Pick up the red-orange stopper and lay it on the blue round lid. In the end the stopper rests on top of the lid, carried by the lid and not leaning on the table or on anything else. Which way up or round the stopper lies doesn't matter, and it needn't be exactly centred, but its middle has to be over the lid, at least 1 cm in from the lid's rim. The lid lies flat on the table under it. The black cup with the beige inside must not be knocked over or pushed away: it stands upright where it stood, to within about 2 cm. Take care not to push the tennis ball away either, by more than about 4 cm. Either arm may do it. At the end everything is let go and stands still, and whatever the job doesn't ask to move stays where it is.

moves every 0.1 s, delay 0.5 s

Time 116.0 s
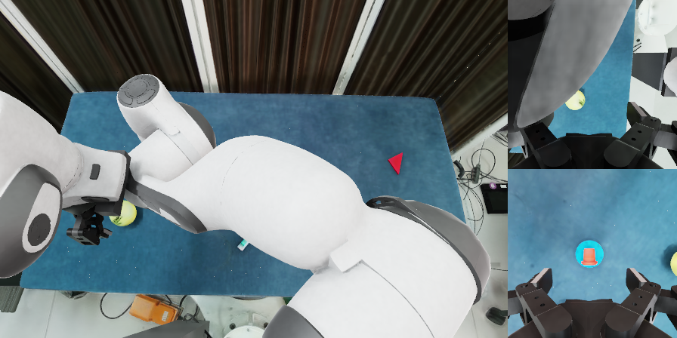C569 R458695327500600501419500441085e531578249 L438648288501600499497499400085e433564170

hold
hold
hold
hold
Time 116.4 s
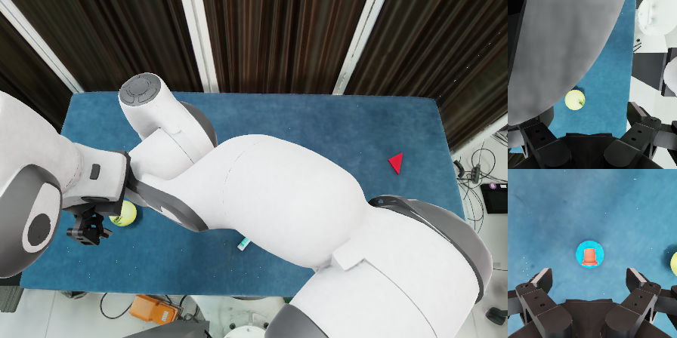C569 R458695328500600500419500441085e531578250 L438648288501600499497499400085e433564170

hold
hold
hold
hold
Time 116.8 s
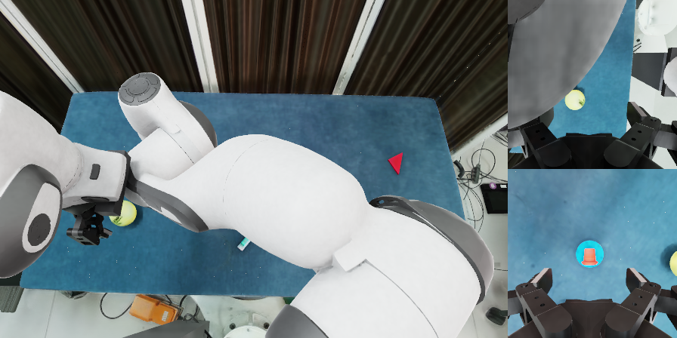C569 R458694327500600500419500441085e532578249 L438648288501600499497499400085e433564170

hold
hold
hold
hold
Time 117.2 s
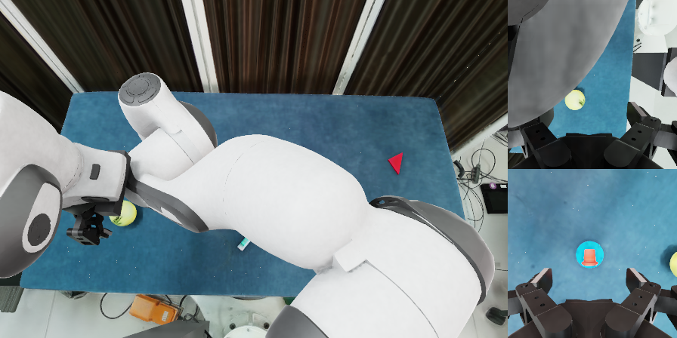C569 R458694327500600500419500441085e532578249 L438648288501600499497499400085e433564170

hold
hold
hold
hold
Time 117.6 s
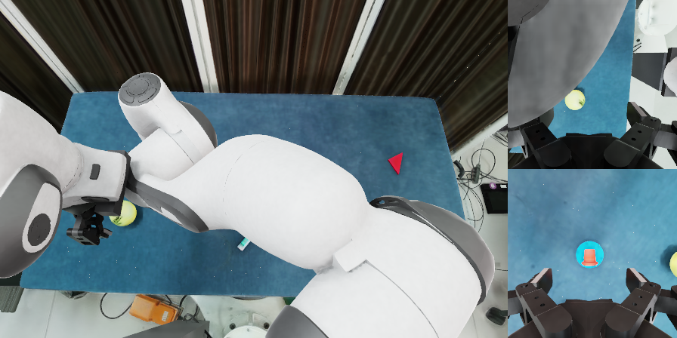C569 R458694327500600500419500441085e532578249 L438648288501600499497499400085e433564170

done
